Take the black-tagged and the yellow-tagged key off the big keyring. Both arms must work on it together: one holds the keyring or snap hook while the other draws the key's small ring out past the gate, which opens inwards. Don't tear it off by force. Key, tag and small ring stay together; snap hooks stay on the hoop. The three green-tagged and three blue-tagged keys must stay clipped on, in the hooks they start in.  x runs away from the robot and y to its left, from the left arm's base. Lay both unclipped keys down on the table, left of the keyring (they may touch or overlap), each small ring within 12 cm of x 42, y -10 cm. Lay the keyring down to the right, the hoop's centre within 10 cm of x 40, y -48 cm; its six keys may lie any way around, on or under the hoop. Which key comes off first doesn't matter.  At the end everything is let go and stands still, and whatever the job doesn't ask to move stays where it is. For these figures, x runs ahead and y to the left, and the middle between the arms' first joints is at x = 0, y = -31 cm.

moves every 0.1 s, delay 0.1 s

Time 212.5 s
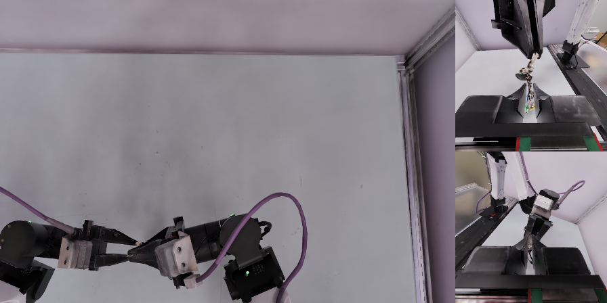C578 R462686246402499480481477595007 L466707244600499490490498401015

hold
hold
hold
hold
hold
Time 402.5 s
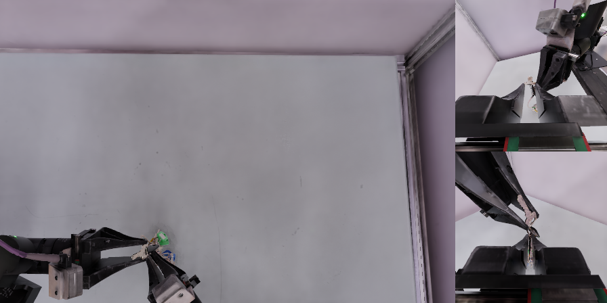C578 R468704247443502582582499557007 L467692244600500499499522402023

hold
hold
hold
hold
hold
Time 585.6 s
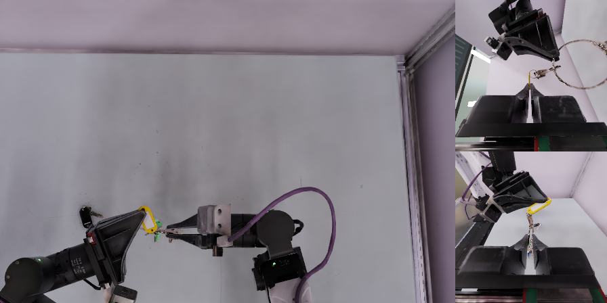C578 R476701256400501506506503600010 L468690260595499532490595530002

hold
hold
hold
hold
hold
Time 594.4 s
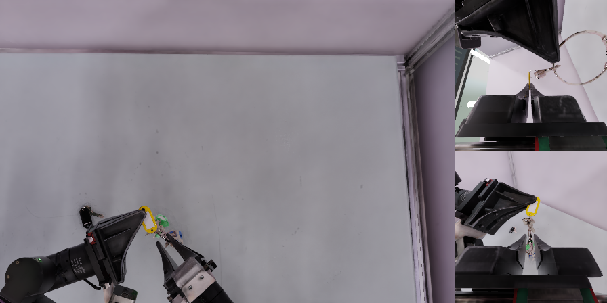C578 R475700253439502579579500561016 L468690260595500532490595530002

hold
R498499501
R496498503
R495496505
R494493506
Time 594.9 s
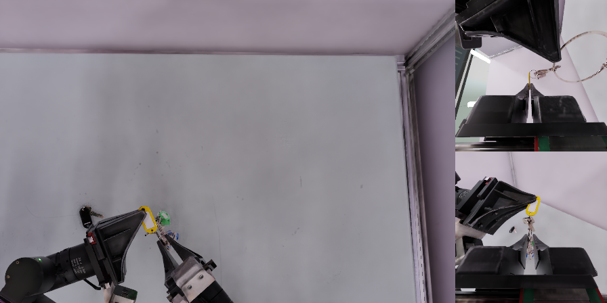C578 R475701253439503579579500561013 L468690260595500532490595530002

R494489506
R494485506
R494482506
R495482505
R495484504
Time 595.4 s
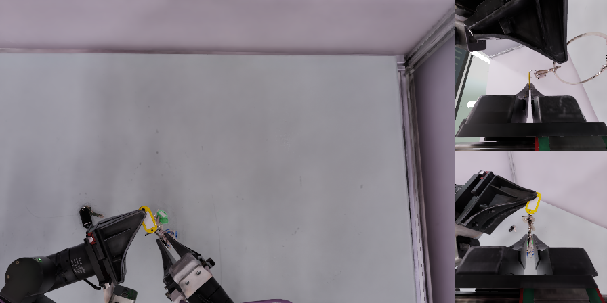C578 R474702254439505579579500561013 L468690260595500532490595530002

R496485504
R496485504
R497487503
R498494502
hold
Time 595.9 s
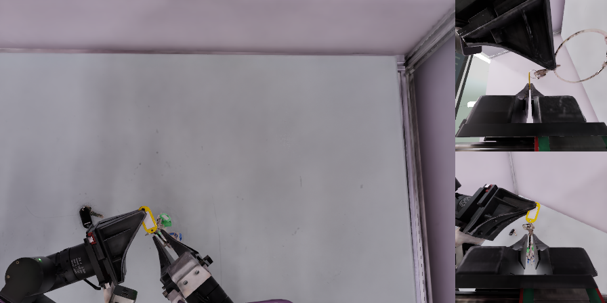C578 R473698255439502579579500561013 L468690260595500532490595530002

R500502500
hold
hold
hold
hold
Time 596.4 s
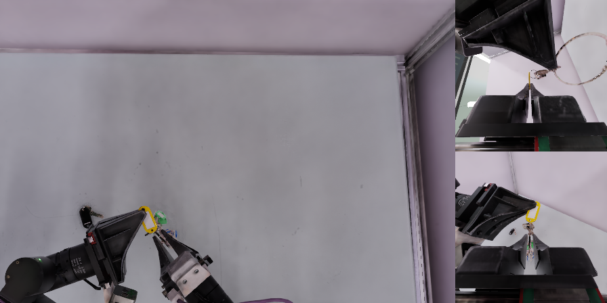C578 R473699255439503579579500561013 L468690260595500532490595530002

hold
hold
hold
hold
hold
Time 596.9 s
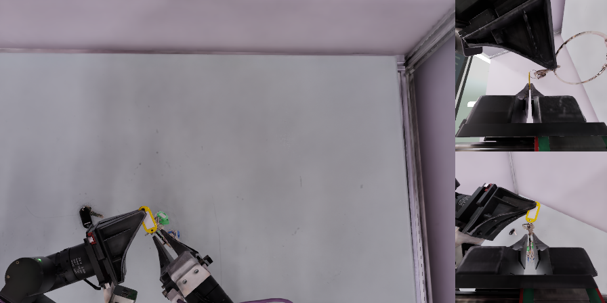C578 R473699255439503579579500561013 L468690260595500532490595530002

hold
hold
hold
hold
hold
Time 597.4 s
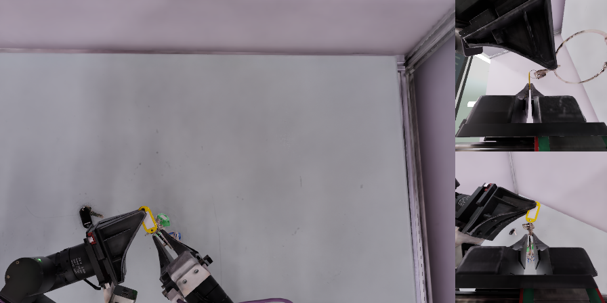C578 R473699255439503579579500561013 L468690260595500532490595530002

hold
hold
hold
hold
hold
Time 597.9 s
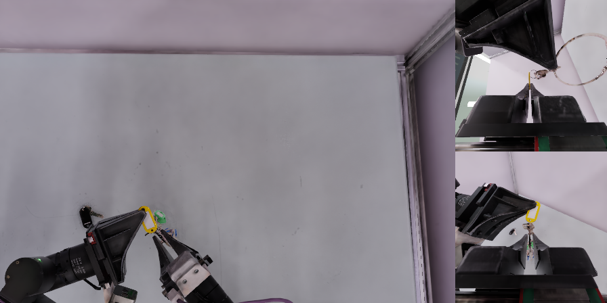C578 R473699255439503579579500561013 L468690260595500532490595530002

hold
hold
hold
hold
hold
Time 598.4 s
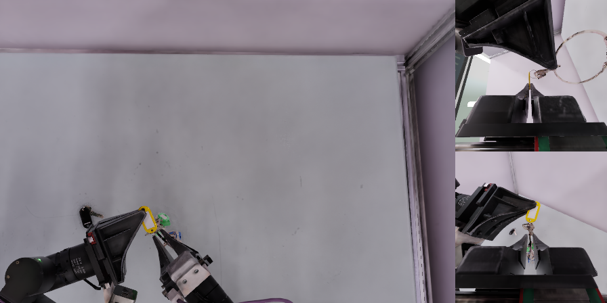C578 R473699255439503579579500561013 L468690260595500532490595530002

hold
hold
hold
hold
hold
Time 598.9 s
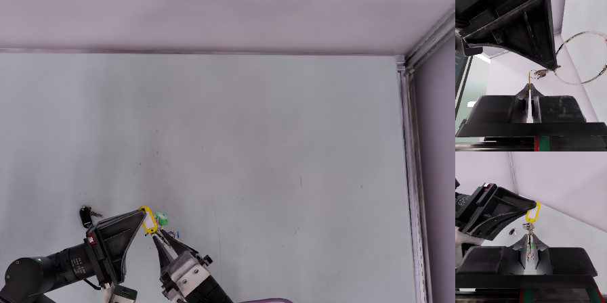C578 R473699255439503579579500561013 L468690260595500532490595530002

hold
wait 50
R499500500
R498499500
R497499501
R496499502
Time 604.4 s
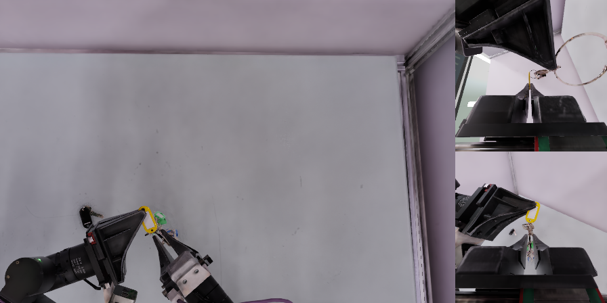C578 R473699255439502579579500561013 L468690260595500532490595530002

R495499503
R495499502
R495498502
R496498502
R496497501
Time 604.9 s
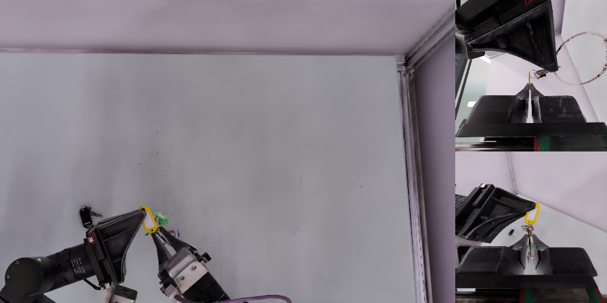C578 R472699256439503580580500561013 L468690260595500532490595530002

R496498500
R497497499
R497497499
R497497499
R498498499
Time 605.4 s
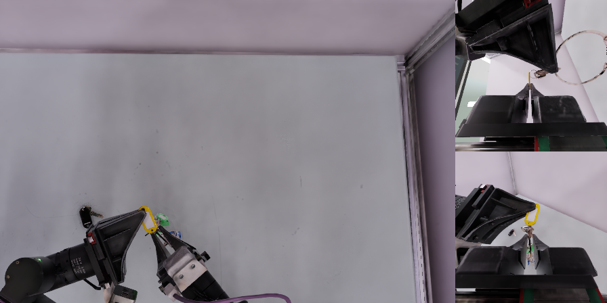C578 R472699257439503579580500561013 L468690260595500532490595530002

R499499499
R499500500
hold
hold
hold
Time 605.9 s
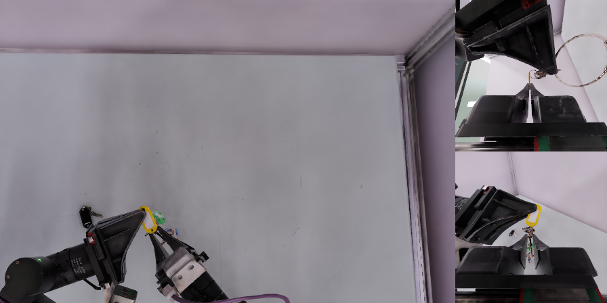C578 R471699256439503579579500561013 L468690260595500532490595530002

hold
hold
hold
hold
hold
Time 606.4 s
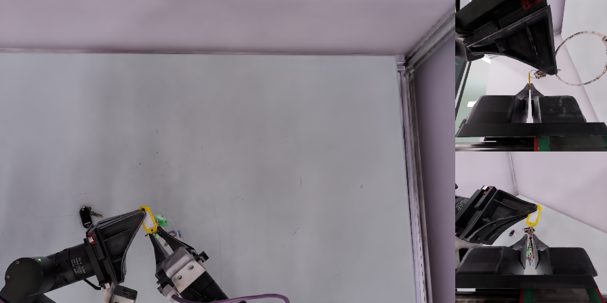C578 R471698256439502579579500561013 L468690260595500532490595530002

hold
hold
hold
hold
hold
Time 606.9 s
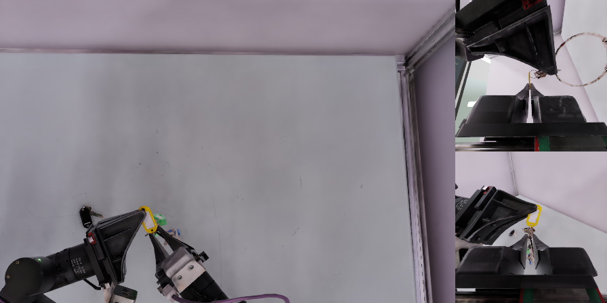C578 R471698256439502579579500561013 L468690260595500532490595530002

hold
hold
hold
hold
hold
